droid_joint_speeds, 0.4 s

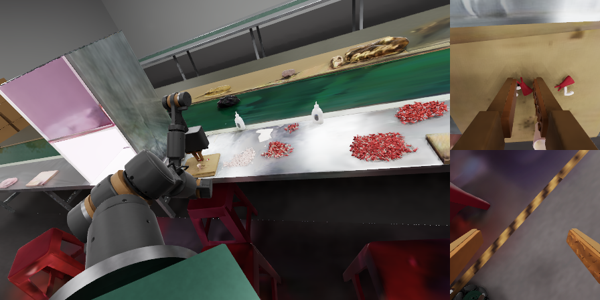R joints 116 -88 73 76 -8 -51 -157, 489 -420 -325, 48 0 -88, -4 -100 -2, 72. L joints -123 -50 43 -100 -25 135 -8, 297 824 28, 0 0 -100, 73 -68 0, 12. Base. Head 63 49. Camera 207 42 545, 21 80 -56, 82 -46 -34

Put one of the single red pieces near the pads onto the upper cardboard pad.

[0.00, 0.00, 0.00, 0.00, 0.00, 0.00, 0.00, 0.00, 0.00, 0.00, 0.00, 0.00, 0.00, 0.00, 0.00, 0.66, 0.000, 0.000, 0.000, 0.00, 0.00]
